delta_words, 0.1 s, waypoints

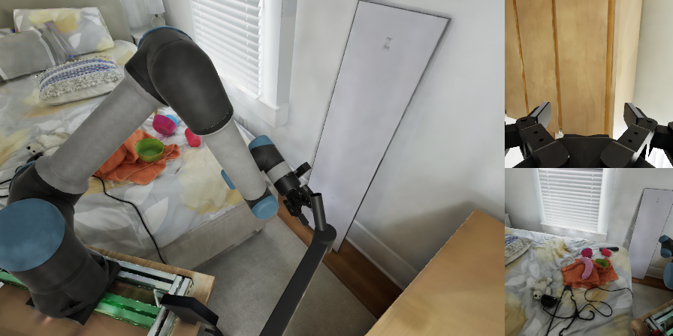R 181 654 494, 55 48 -69, 27 -88 -39, 85. Camera 752, 0 67 74, 100 0 0

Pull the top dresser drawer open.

R right 86 down 65 near 49 tipnear 8 tipright 6
